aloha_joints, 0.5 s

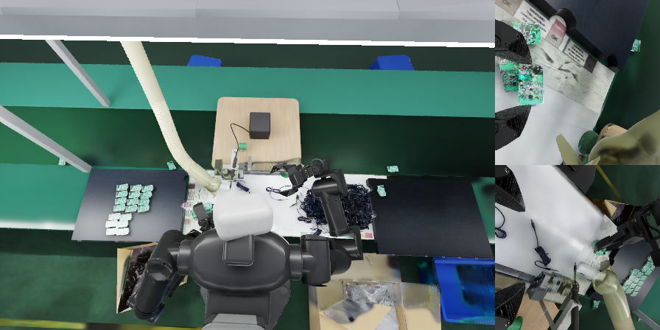R joints -9 -34 4 -118 9 -1 98, 355 -128 245, -5 69 -72, 84 42 34, 92. L joints 39 23 -20 -133 44 17 57, 275 207 54, 66 21 -72, 40 -91 10, 56. Camera -40 -34 1407, 38 3 -92, 4 -100 -1
[0.679, 0.405, -0.341, -2.320, 0.771, 0.293, 0.993, 0.60, -0.164, -0.587, 0.077, -2.068, 0.164, -0.014, 1.709, 1.00]

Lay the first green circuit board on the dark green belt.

[0.247, 0.361, -0.763, -2.092, 0.795, 0.166, 1.265, 0.48, -0.164, -0.587, 0.077, -2.068, 0.164, -0.014, 1.709, 1.00]
